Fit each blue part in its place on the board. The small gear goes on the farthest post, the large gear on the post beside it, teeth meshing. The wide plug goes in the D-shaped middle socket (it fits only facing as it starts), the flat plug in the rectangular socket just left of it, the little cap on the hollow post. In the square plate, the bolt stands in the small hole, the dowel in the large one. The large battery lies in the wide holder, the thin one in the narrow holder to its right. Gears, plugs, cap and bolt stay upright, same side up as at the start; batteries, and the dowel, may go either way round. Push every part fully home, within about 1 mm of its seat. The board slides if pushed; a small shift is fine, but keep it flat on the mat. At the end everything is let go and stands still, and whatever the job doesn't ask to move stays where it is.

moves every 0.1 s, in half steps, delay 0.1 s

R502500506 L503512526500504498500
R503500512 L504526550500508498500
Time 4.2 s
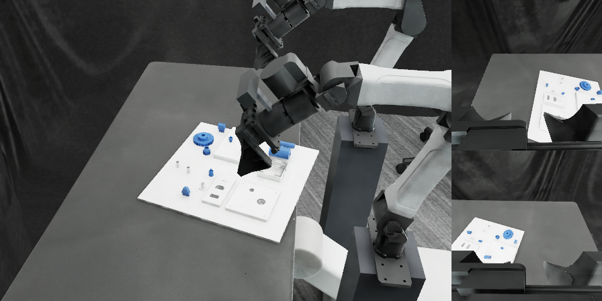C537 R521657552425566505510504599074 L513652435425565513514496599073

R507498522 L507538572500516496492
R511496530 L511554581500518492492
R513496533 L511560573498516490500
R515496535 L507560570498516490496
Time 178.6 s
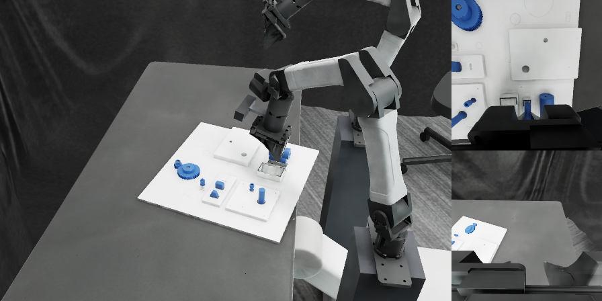C537 R530655581425566504509505599074 L540700500485598513538494592012

L502528498494500496490
L502530498494500496490
L500530498
L500532498
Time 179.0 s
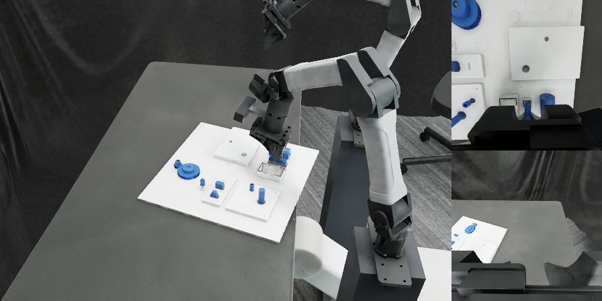C537 R530655581425566504509505599074 L541701500486598512538494592012

L500532498
L500532500
L500532500
L500532500
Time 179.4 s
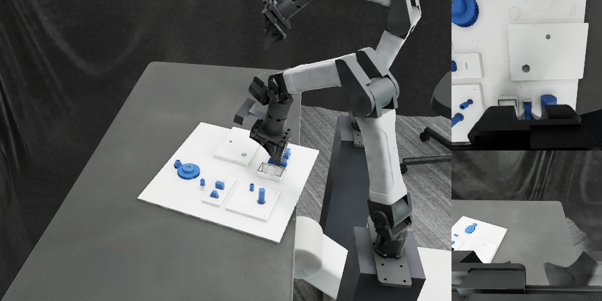C537 R530655581425566504509505599074 L541703500486598512538494592012

L500532498
L500532500
L500500500500500500490
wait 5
L500500500500500500514
L500500500500500500512
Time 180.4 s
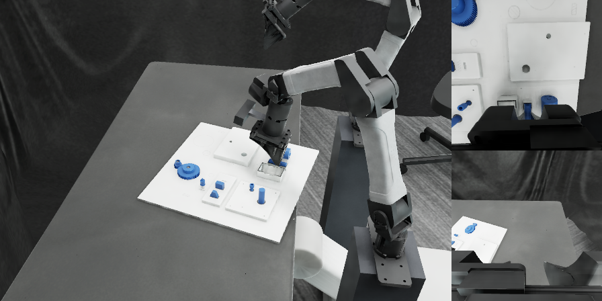C537 R530655581425566504509505599074 L541703500486598512538494592012

L500500500500500500512
hold
hold
hold
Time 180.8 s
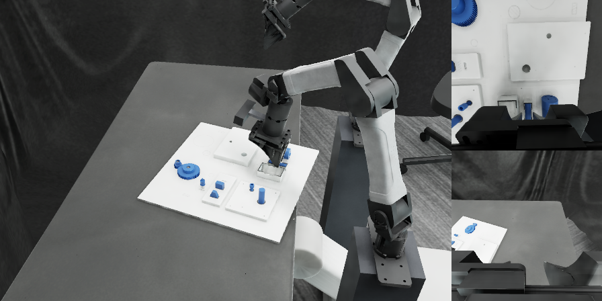C537 R530655581425566504509505599074 L541703499486598512539494592024

hold
L504472502502500502500
L510442504506500504500
L520418509508498506512
L525398515508496506512
L532420541506494504521
L536452554500492500513
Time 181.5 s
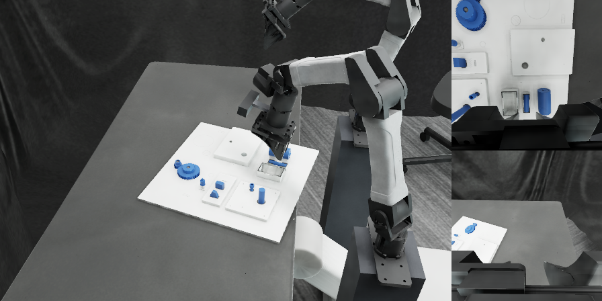C537 R530655581425566504509505599074 L543694501484598515538492592040

L536484550494490498508
L529506533490490496500
L511528512486490495500
L498534500486490497500
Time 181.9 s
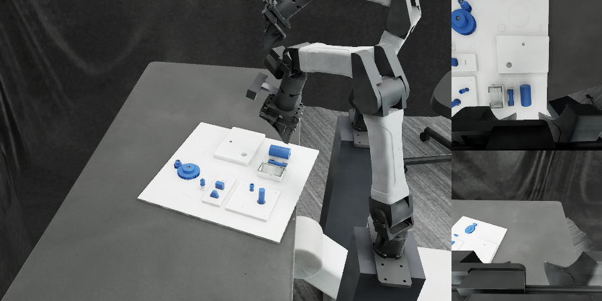C537 R530655581425566504509505599074 L548689510484597518537489592049

L490532498490492500500
L486526499492494500500
L486524501494496502500
L486528503494498502500
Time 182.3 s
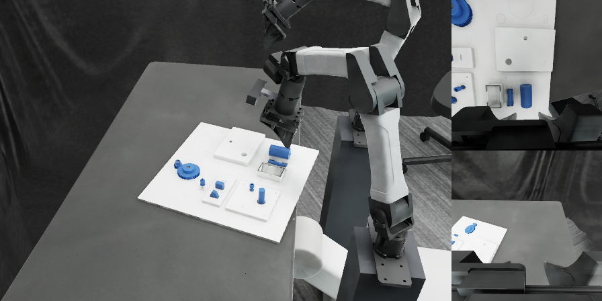C537 R530655581425566504509505599074 L549692509486598514534492594049

L486530505
L486530505
L486524501
L488520499
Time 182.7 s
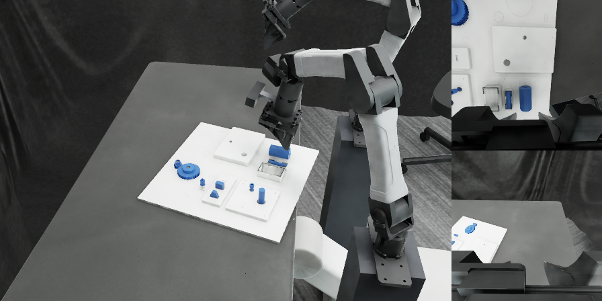C537 R530655581425566504509505599074 L548694510486598514534492594049

L490518496494498502500
L490518496494498500500
L492518496494498500500
L492518496494498500500
